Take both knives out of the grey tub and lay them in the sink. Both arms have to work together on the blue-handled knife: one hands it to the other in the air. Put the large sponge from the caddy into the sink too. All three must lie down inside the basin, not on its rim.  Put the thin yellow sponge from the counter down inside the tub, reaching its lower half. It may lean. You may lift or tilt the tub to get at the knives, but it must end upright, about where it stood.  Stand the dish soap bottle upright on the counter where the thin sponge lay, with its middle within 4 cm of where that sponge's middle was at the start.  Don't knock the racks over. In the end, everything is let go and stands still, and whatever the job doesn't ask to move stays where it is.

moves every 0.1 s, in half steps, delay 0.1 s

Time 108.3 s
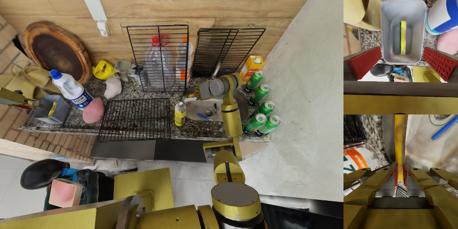C562 R531680381469584544519551416008e565650282 L313656345499598520600501502081e290616273 E500526

R530576502513486492500e565504436
R529570498511486491500e561498442
R525564493511486493500e554492449
R521554491509488493500e545490454
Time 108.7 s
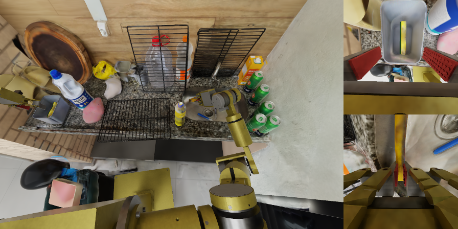C562 R537695382468581550531559425008e578651269 L313656345499598520600501502081e290616273 E500526

R518544488507490495500e535490465
R514532490505492497500e526492473
R509520493e516494484
R504506499e507498493
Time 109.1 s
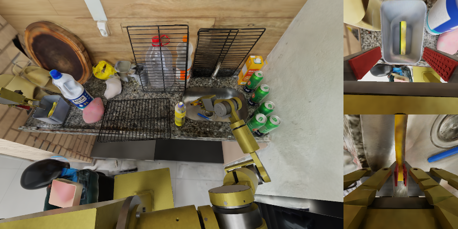C562 R540703380467579552538561431008e585650262 L313656345499598520600501502081e290616273 E500526

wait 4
R500504500
R500508500
R500516500
R500522500
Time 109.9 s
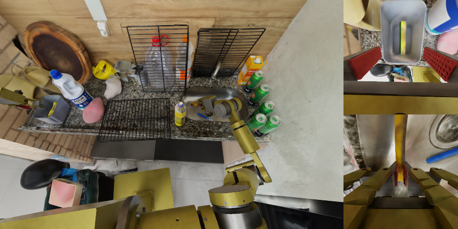C562 R540704380467579552538561431008e585650262 L313656345499598520600501502081e290616273 E500526

R500524498
R500524498
R498524500
R498524500
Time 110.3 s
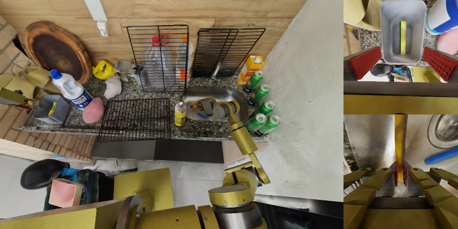C562 R540710380467579552538561431008e584651261 L313656345499598520600501502081e290616273 E500526

R500520500
R500518500
R500516500
R500516498
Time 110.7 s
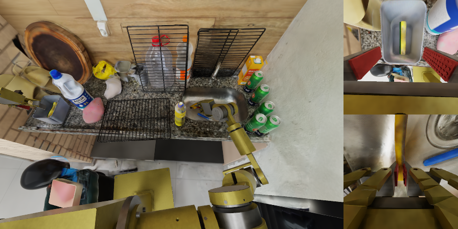C562 R540714380467579552538561431008e583652260 L313656345499598520600501502081e290616273 E500526

R500516500
R500516500
R500512498
R500508498
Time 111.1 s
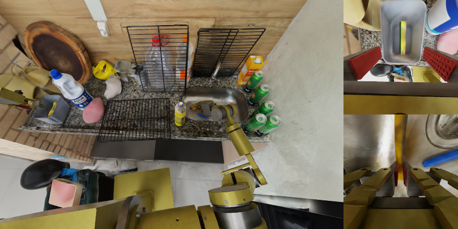C562 R540716381467579552538562431009e582653260 L313656345499598520600501502081e290616273 E500526

R500504500502500500525
R500502500502500500525
R500502498500500500519
R500500500500500500505
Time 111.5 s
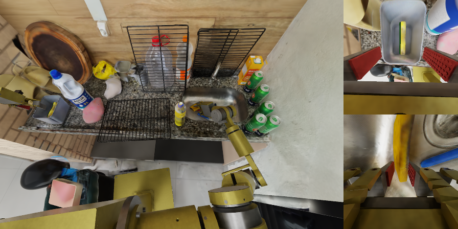C562 R540718380467579552538562431030e582654259 L313656345499598520600501502081e290616273 E500526

hold
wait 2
R505498497496500497500
R505496493493500495500
R508492487487500492500
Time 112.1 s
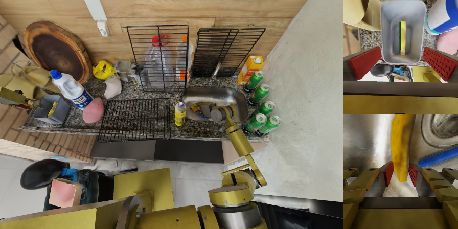C562 R540719379468580551539560430032e582653260 L313656345499598520600501502081e290616273 E500526

R513492482483500490500
R515488482482500487500
R513488482482500487500
R510484487487500490500
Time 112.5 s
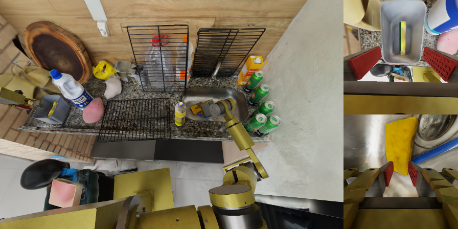C562 R543718374475588539543547423032e583649266 L313656345499598520600501502081e290616273 E500526

R510482489491500495500
R505478493
R505474495
R503474496
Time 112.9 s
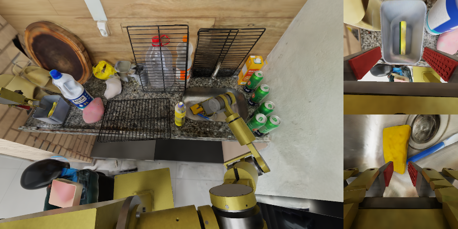C562 R545714372478592534545540420032e584646271 L313656345499598520600501502081e290616273 E500526

R502472498
R500472500
R500472500
R500472500
